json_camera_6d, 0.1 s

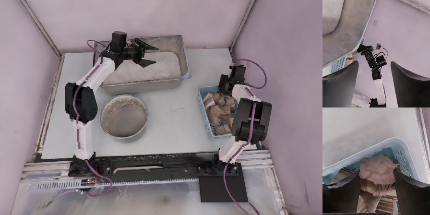R 359 -89 1055, 15 -17 97, 97 22 -11, 58. L -36 -259 938, 79 -22 57, 19 -80 -57, 62. Camera 966, 1 -46 -89
{"right": {"position": [0.359, -0.089, 1.055], "rotation": [0.195, -0.961, -0.198, 0.969, 0.219, -0.111], "gripper": 0.058}, "left": {"position": [-0.036, -0.259, 0.938], "rotation": [-0.581, -0.562, 0.590, 0.194, -0.799, -0.570], "gripper": 0.062}}

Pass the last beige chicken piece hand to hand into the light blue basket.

{"right": {"position": [0.358, -0.094, 1.063], "rotation": [0.208, -0.951, -0.229, 0.965, 0.238, -0.111], "gripper": 0.072}, "left": {"position": [-0.036, -0.259, 0.938], "rotation": [-0.581, -0.561, 0.590, 0.194, -0.799, -0.569], "gripper": 0.061}}
